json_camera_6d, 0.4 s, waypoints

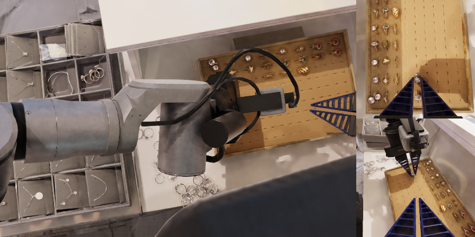R 238 -17 765, -83 -15 54, 16 -99 -3, 8. L 113 -28 842, 42 -13 90, 16 99 7, 15. Camera 875, 0 -23 -97
{"right": {"position": [0.238, -0.017, 0.765], "rotation": [-0.540, -0.064, -0.839, 0.164, -0.986, -0.030], "gripper": 0.008}, "left": {"position": [0.113, -0.028, 0.842], "rotation": [0.894, -0.111, -0.434, 0.157, 0.985, 0.072], "gripper": 0.015}}

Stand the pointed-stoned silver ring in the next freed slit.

{"right": {"position": [0.252, -0.022, 0.765], "rotation": [-0.545, -0.066, -0.836, 0.165, -0.986, -0.030], "gripper": 0.007}, "left": {"position": [0.113, -0.028, 0.842], "rotation": [0.919, -0.112, -0.378, 0.151, 0.986, 0.076], "gripper": 0.011}}
